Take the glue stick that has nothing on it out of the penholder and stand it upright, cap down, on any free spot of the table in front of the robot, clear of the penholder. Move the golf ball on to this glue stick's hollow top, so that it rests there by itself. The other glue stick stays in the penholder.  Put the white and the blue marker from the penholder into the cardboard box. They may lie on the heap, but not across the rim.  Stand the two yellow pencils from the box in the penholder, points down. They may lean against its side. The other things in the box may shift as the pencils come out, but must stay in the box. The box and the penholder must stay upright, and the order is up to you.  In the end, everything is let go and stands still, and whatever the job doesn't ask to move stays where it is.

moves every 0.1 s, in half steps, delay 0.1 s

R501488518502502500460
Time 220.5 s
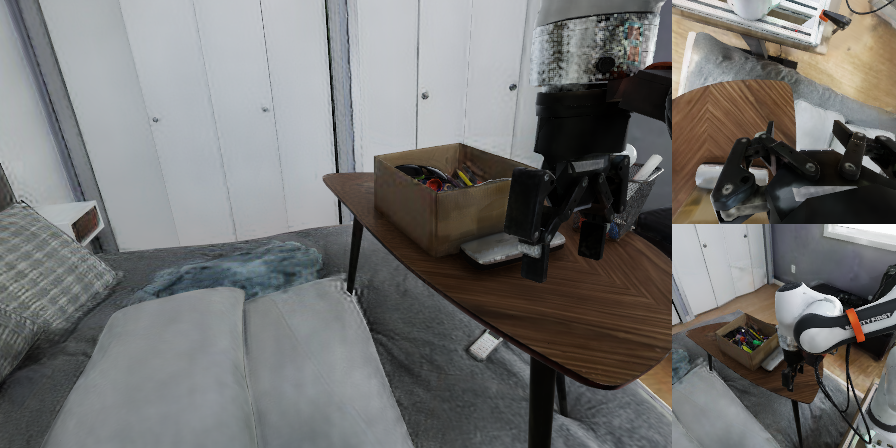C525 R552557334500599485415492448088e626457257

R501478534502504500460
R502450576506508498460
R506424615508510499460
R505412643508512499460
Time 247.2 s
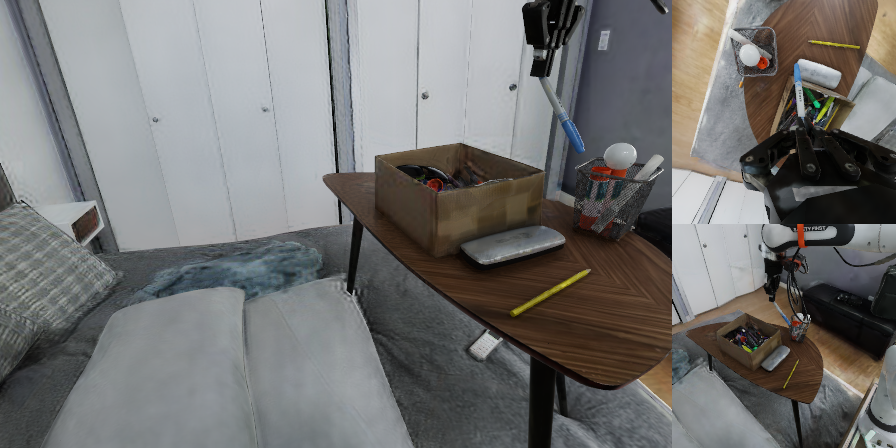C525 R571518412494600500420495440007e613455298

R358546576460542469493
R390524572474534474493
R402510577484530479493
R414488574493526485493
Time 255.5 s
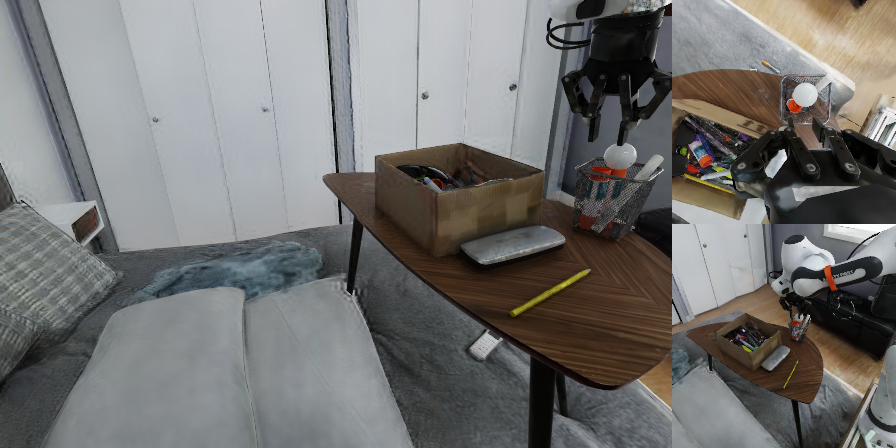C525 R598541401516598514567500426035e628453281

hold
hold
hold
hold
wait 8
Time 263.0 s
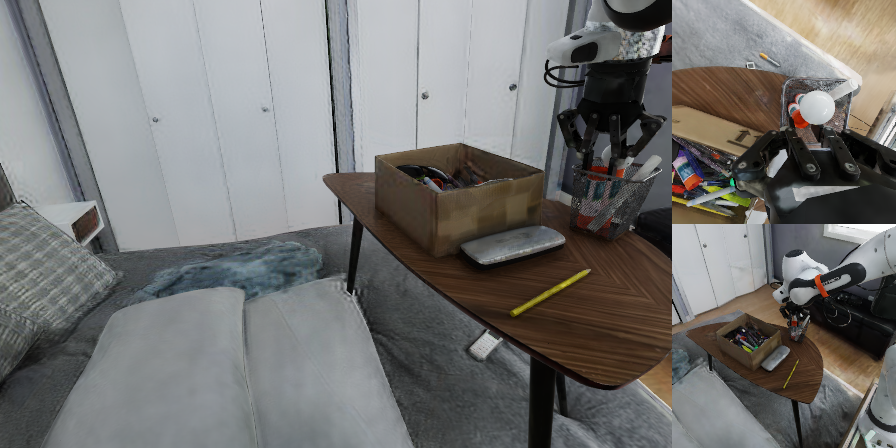C525 R599555404512599510566499425029e624453288

R502500498500500500474
R502500498500500500474
R502500498500500500474
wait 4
R500500496
R498500494
R495498490502500498490
R491496485
R489490483502500494490
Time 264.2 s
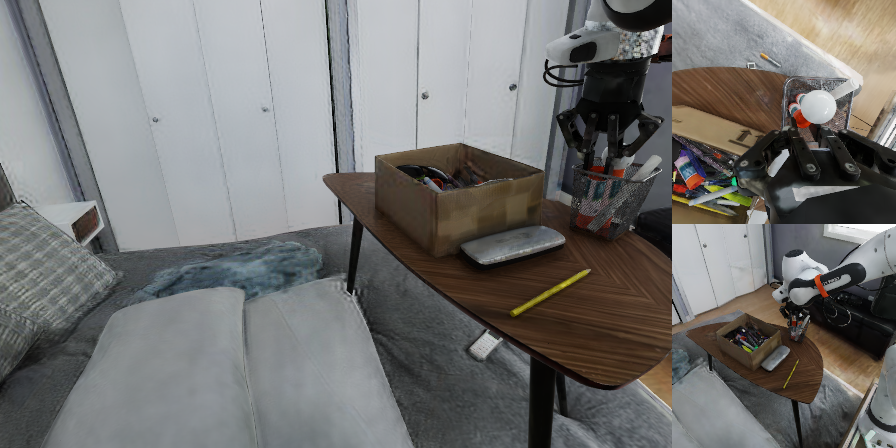C525 R599555405512599510565500424026e624453288

R489484481504500494490
R492472479502498494490
R493460479
R497438480
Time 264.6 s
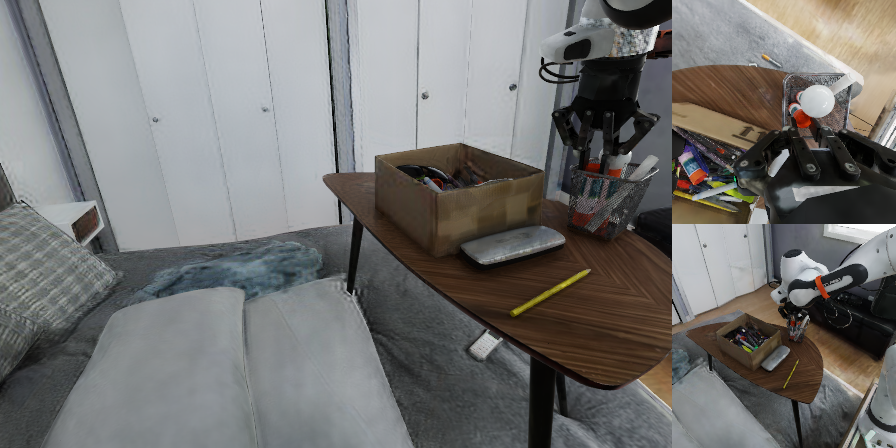C525 R597553404513599512565501424026e624453286

R499416484498500498490
R503384488
R503360492496500500490
R501344490
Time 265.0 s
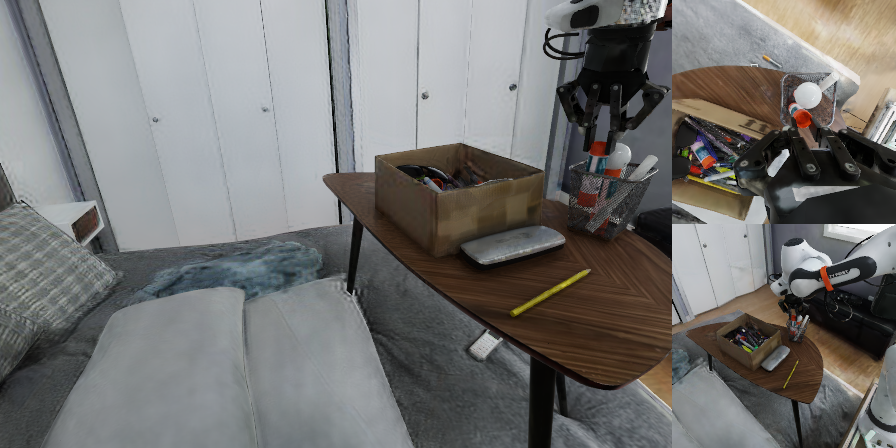C525 R596542402513598512565501424026e627453283

R497338490494498502490
R491378453494496502490
R490420421494496502490
R489476381494494500490
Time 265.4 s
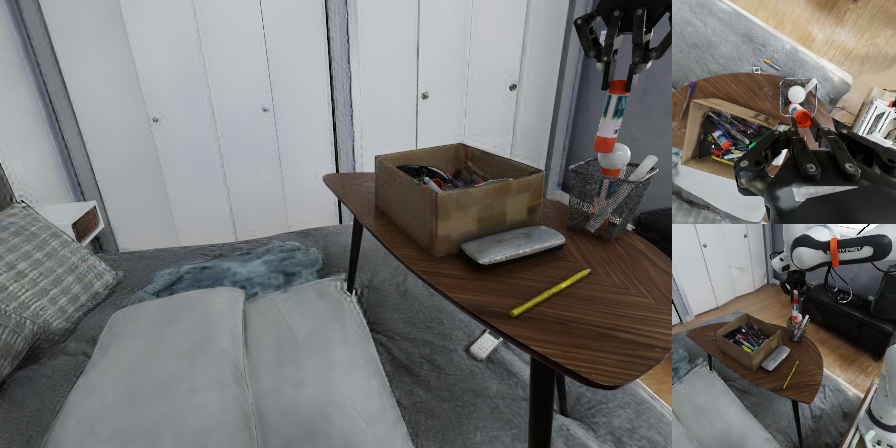C525 R597520400512599512564501423026e630454278

R491512353496496500490
R495550355
R502574370
R509602408
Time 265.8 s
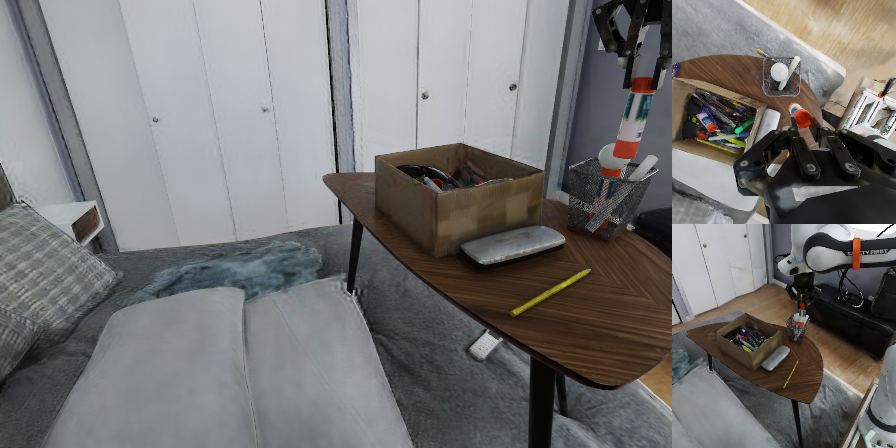C525 R594521383511599509565499424026e636456268

R510624445
R508634473
R507638488
R506616496
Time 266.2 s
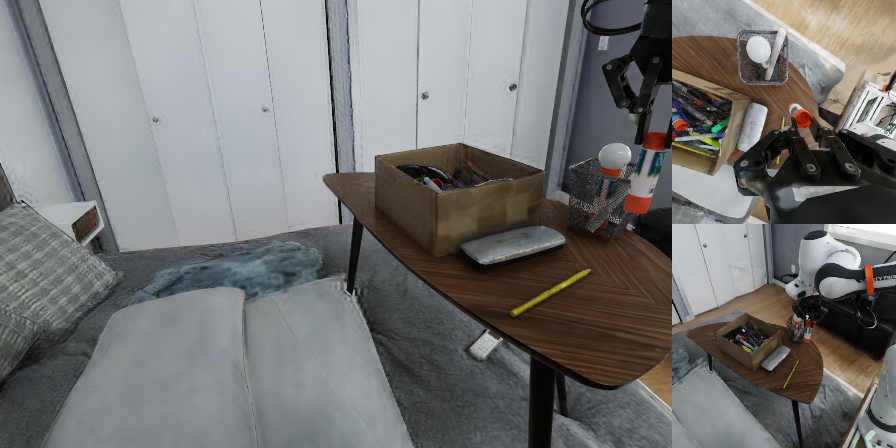C525 R595537373512599509565499424026e641459261

R508594501
R508566505
R506546506
R505536508
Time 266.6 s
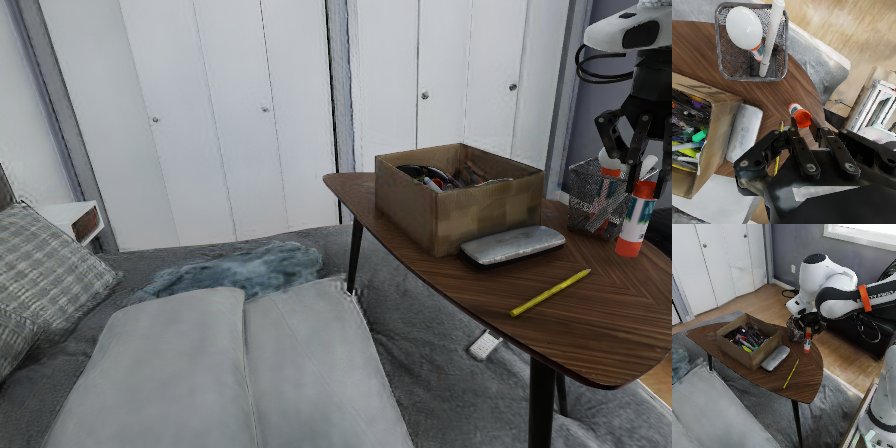C525 R595551372511599509565500424026e641459262

R505530508
R507526509
R507522509
R507516509
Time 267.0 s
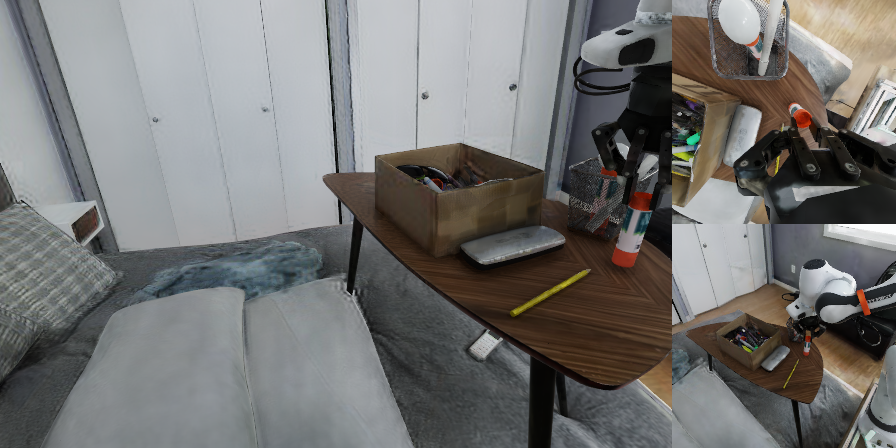C525 R595554372511599509565500424026e641459262

R507512509
R507510509
R507508509
R506508506
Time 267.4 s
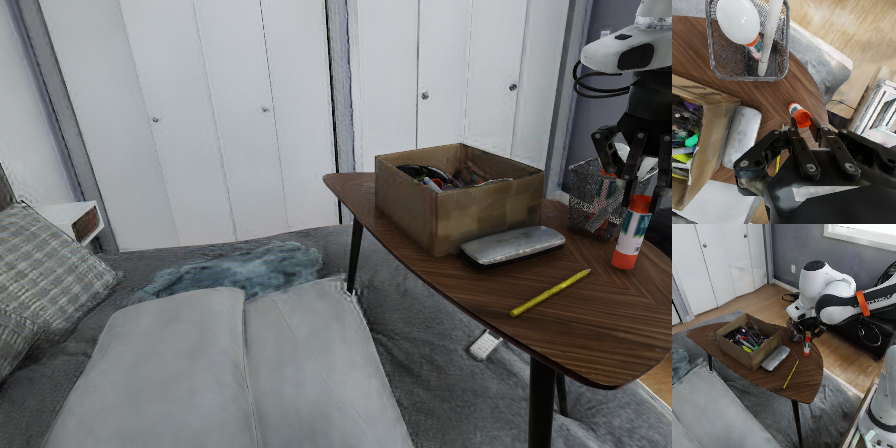C525 R595555373511599510566500424026e641459263

R502504504
hold
hold
hold
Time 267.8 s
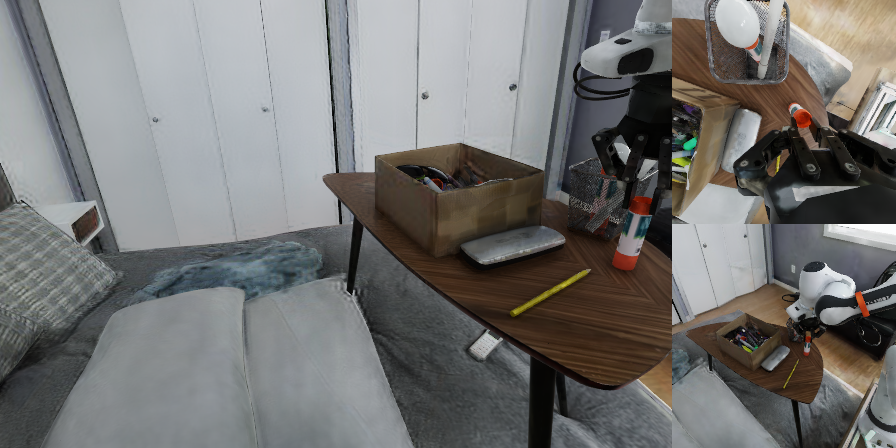C525 R596556373512599510566500425026e641458263

R498500500500500500535
R498500500498500500535
R498500500498500500535
R498500500498500500526
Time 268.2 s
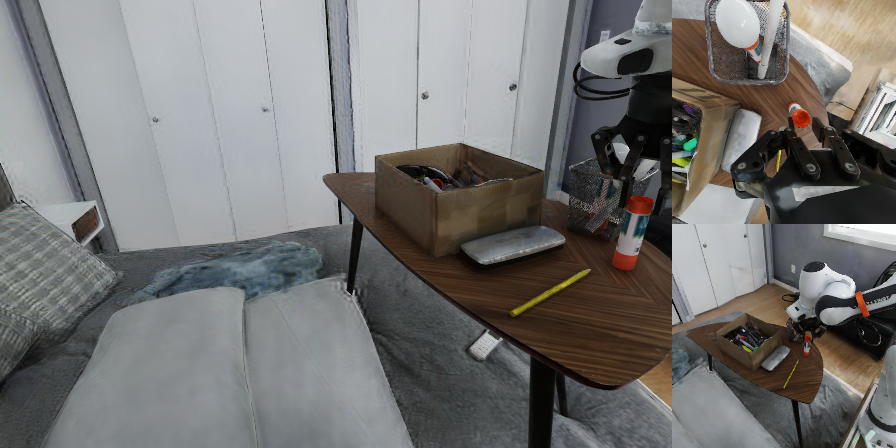C525 R596556373512599510566500424039e640458263

R498498500500500500516
R498498500500500502507
hold
hold
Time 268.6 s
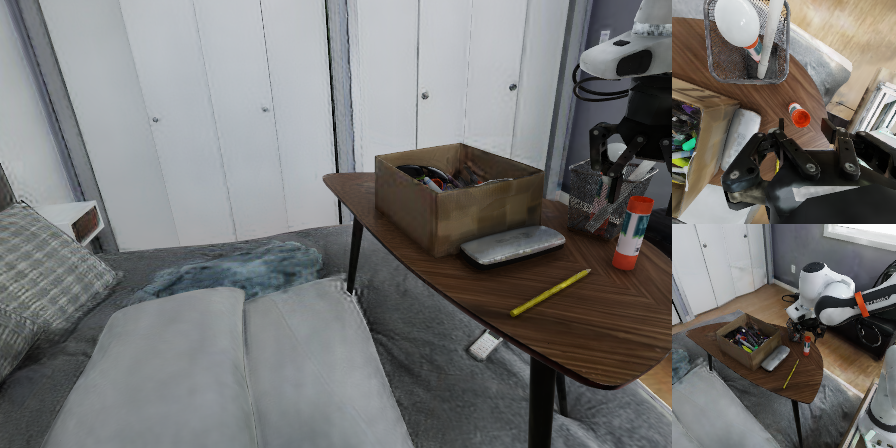C525 R596556373512599510566499425060e640458264

R498496500
R498496500
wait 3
R498490496
R496480496
R496456498
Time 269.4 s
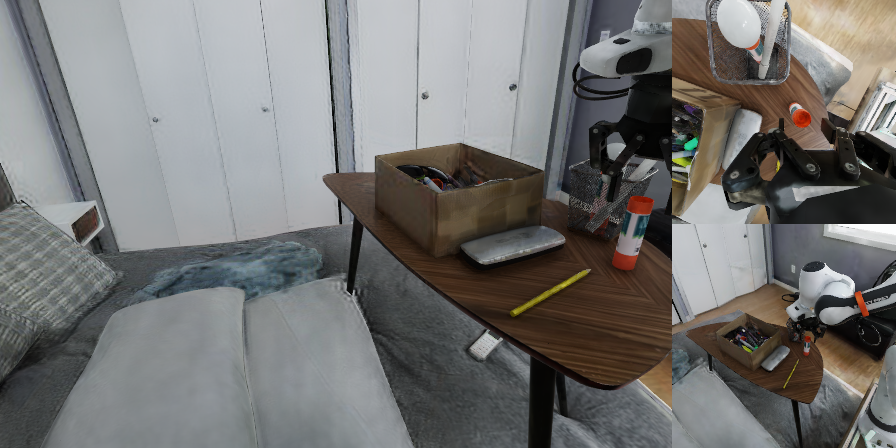C525 R595556374512599510566500424060e641458264

R498434498
R514412527
R528398554
R542416589490506505500
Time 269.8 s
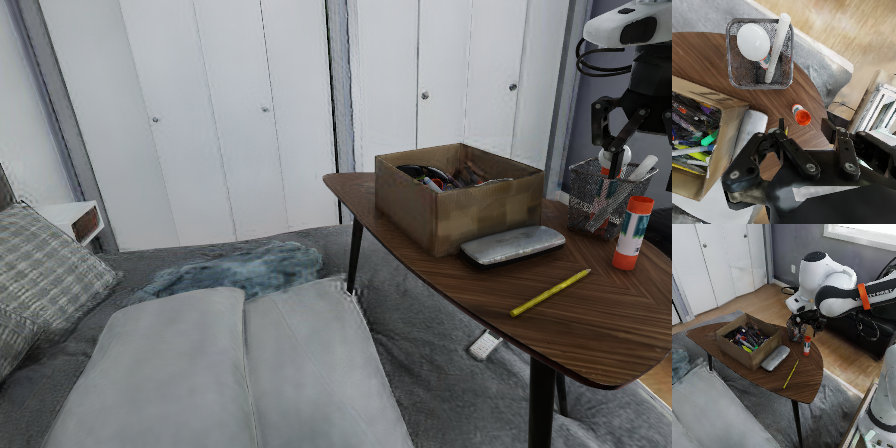C525 R596547377511599512565502424060e642459264

R550444616483512511500
R552478634477516514500
R550498644475518514500
R537508621477514508500
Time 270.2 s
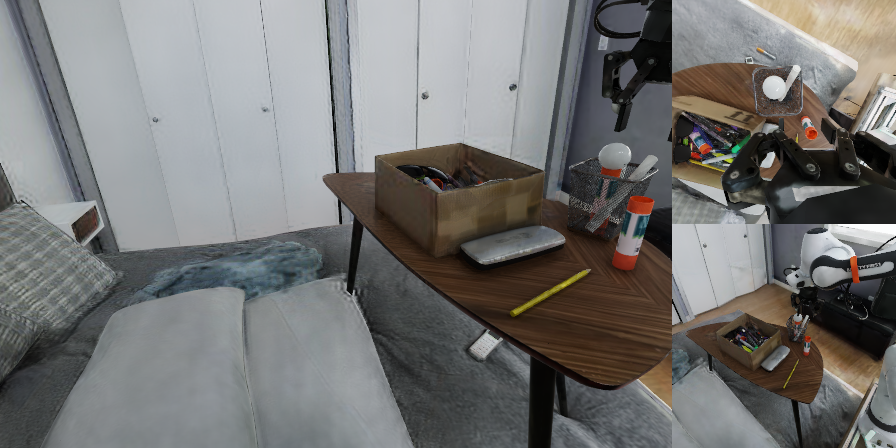C525 R604537392503600509559506419060e638456272

R523508596482510503500
R508504557486502499500
R498502528490498497500
R495498510492496499500
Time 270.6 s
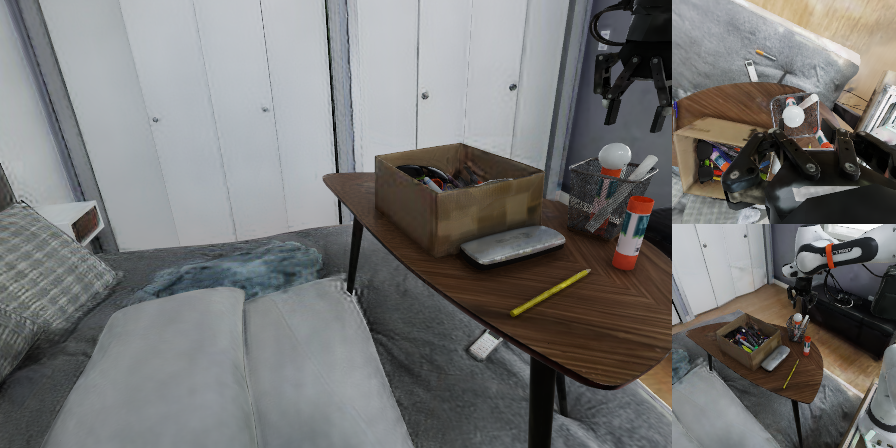C525 R608538406500600503553502415060e629454286

R496498500494496502500
R498498496494498502500
R498500494494498502500
R498500496494498500500
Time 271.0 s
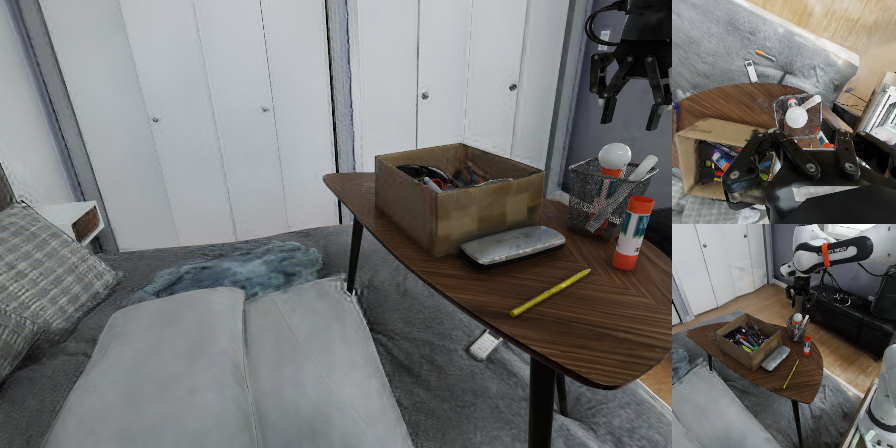C525 R608537407500600501554501416060e627454288

hold
hold
hold
hold
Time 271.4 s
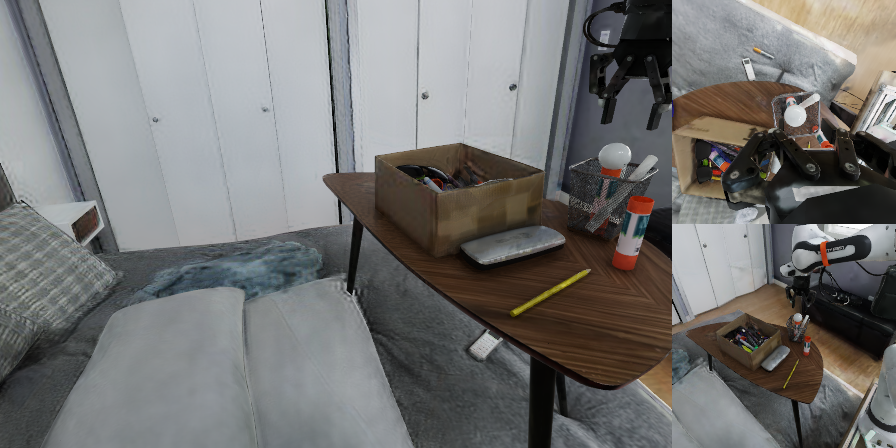C525 R608538407500600499554499416060e627454289

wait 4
R498508498
R496516500500502502500
R492534501500504502500
R488550503502506500500
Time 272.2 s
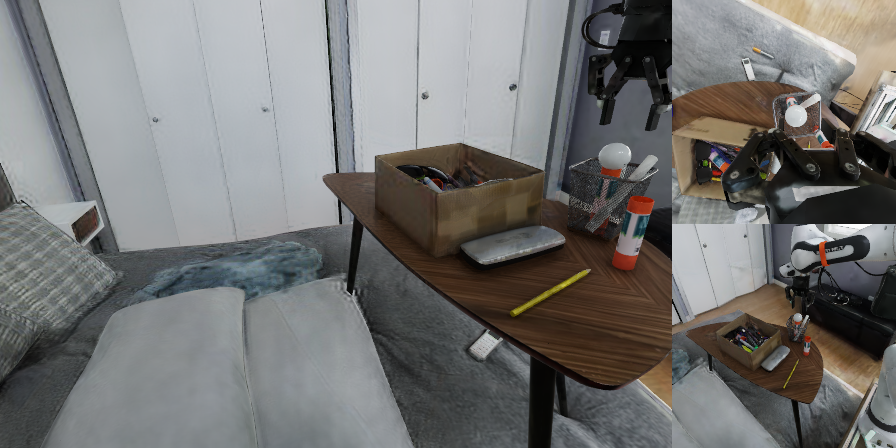C525 R607538407500600499554499416060e626454290

R492556505502506500500
R494558506504506500500
R498552506504506500500
R500548504504506502500
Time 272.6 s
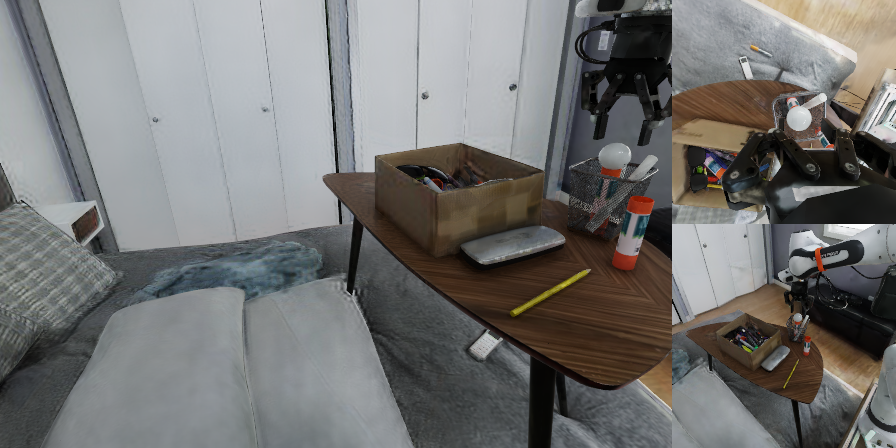C525 R606544407501600497554497416060e624454292

R500538504506504502500
R500532504506504502500
R498522504506504502500
R498516502506504502500
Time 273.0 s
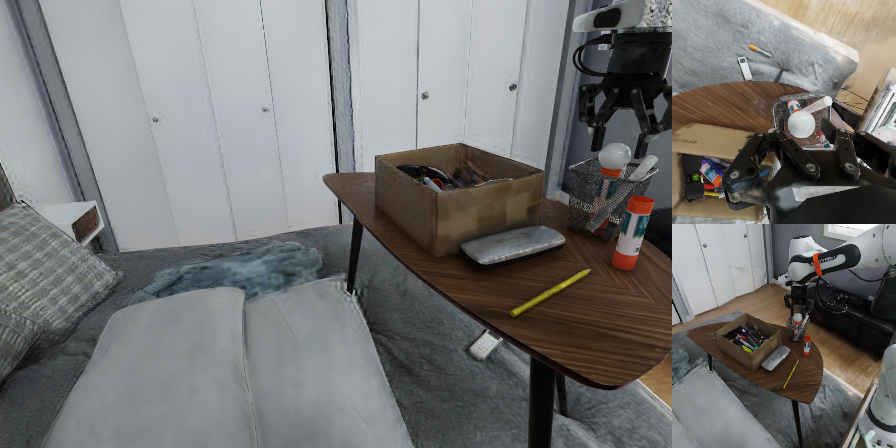C525 R606549407501600497553497415060e624454293

R498512504506504502500
R498510502
R498508502504504500460
R498510502504504500460
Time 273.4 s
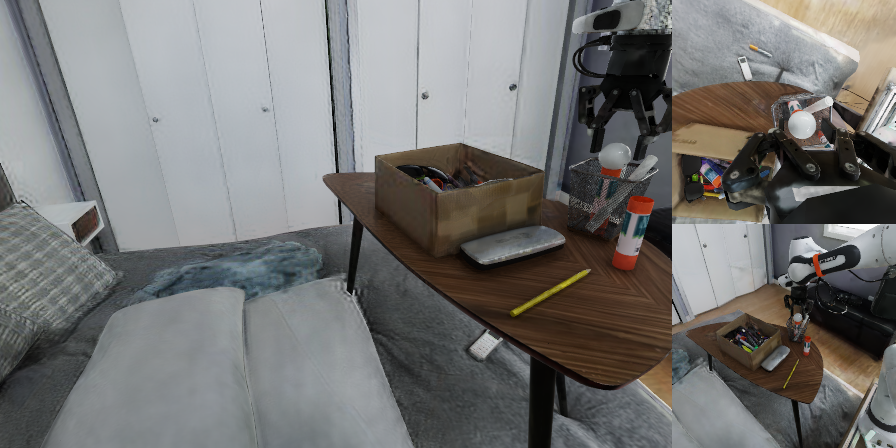C525 R606549407500600498553498415059e623454293

R500508500504502500460
R500508502504502500460
R500506502504502500460
R500506498502502500460
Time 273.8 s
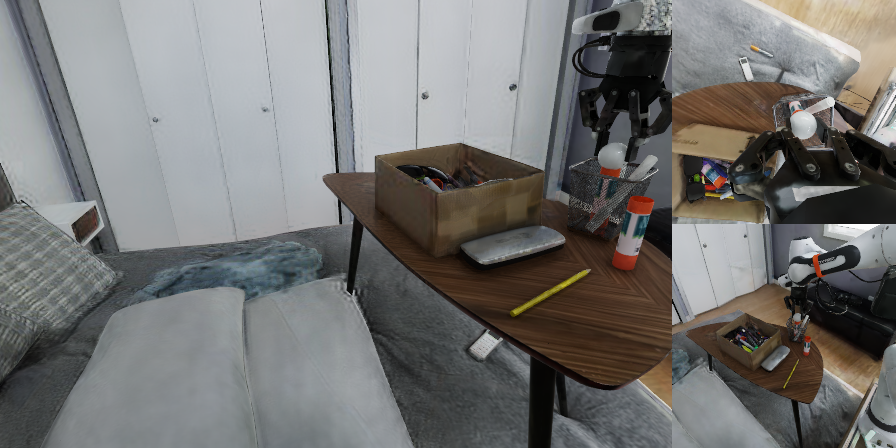C525 R606549408500600499553499415041e624454293

R500506496502502500460
R500506494
R502506494
R502506494
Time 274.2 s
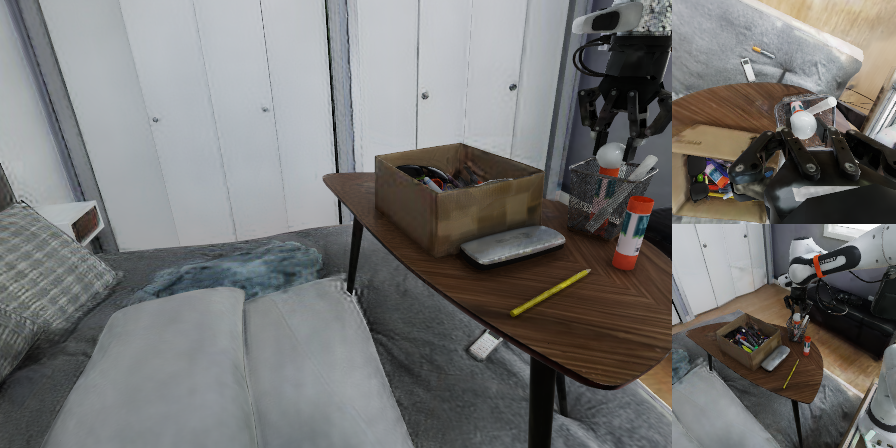C525 R606549408500600500552500414041e624454292

R502506494
R502500494
R502494494
R501466488
R499436480
R490416449
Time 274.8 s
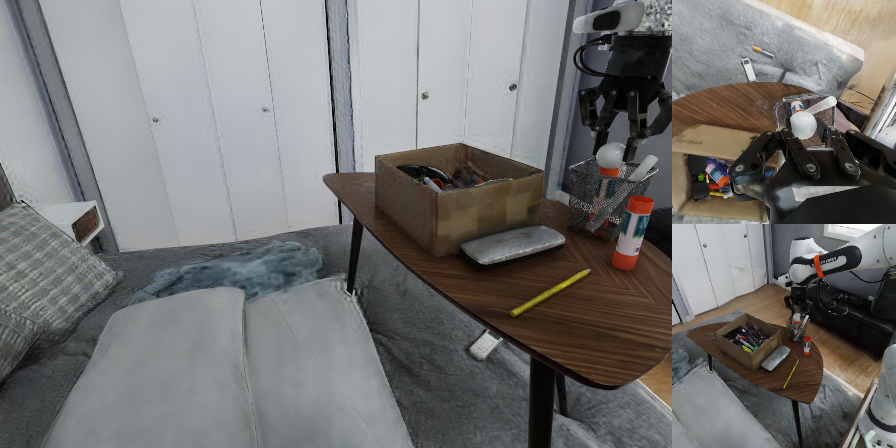C525 R606549408499600500551500414041e625454291

R480402422
R470414387
R464436363
R465458349
